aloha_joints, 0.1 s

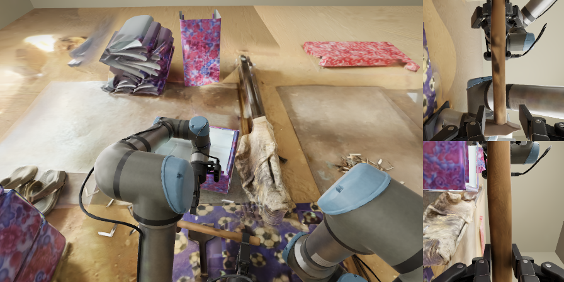R joints 36 -96 -124 -139 52 89, 159 -60 300, 97 -25 1, 0 1 100, 28. L joints -104 -123 -85 -151 83 90, 267 105 298, -100 9 -1, -1 0 100, 48. Camera -80 52 1005, 68 -2 -73, -3 -100 0
[-1.811, -2.149, -1.481, -2.633, 1.445, 1.568, 0.54, 0.634, -1.675, -2.167, -2.429, 0.915, 1.553, 0.32]

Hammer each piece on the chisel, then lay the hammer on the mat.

[-1.807, -2.157, -1.471, -2.636, 1.446, 1.568, 0.54, 0.639, -1.679, -2.161, -2.433, 0.921, 1.553, 0.00]
